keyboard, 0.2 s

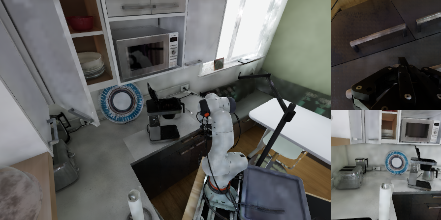R 355 1120 1076, -22 90 37, -96 -13 -26, 0. Camera 1208, 0 60 80, 100 0 0

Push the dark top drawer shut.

> d17 r15 s27 x1
